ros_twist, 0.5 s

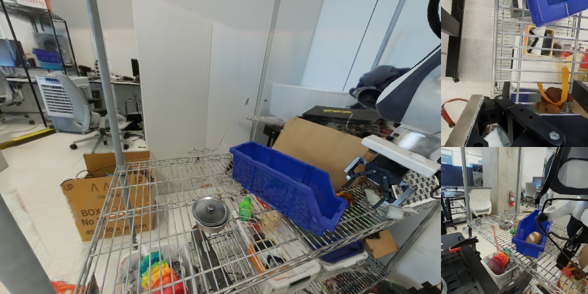R 560 -129 67, 10 24 -97, 97 20 15, 76. Camera 288 406 372, 87 -26 -41, -24 -97 9

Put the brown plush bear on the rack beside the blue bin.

twist: {linear: {x: 0.033, y: -0.018, z: 0.004}, angular: {x: -0.29, y: -0.13, z: 0.64}}
gripper: {position: 0.076}
